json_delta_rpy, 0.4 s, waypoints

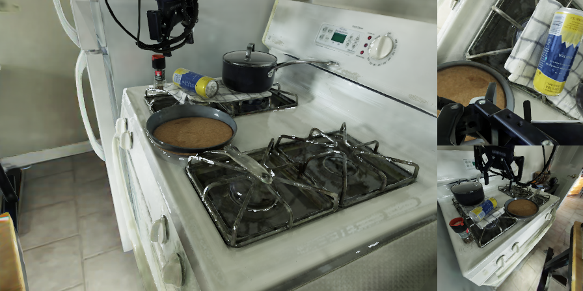R 566 248 180, 16 3 -99, 91 39 16, 87. Camera 224 -365 350, 52 67 -54, 80 -59 4

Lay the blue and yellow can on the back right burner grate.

{"arm": {"position": {"x": 54.3, "y": 29.0, "z": -7.5}, "rotation": {"roll": 2.8, "pitch": -2.0, "yaw": -12.0}}}
